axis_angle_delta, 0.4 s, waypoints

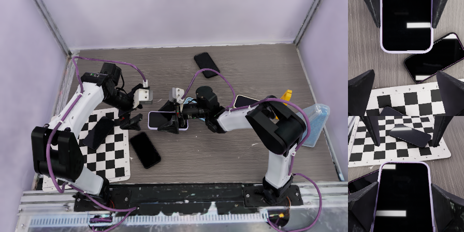R 265 86 124, 0 99 -12, 100 0 -1, 75. L 267 161 145, -1 -66 -75, -100 0 1, 89. Camera -202 12 948, 50 3 -86, -2 -100 -4

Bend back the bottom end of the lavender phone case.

right position: 0.0 0.0 0.0; gripper: 6.0
left position: 0.0 -2.0 -2.0; rotation: 0.03 0.31 0.95 1.0; gripper: 8.9
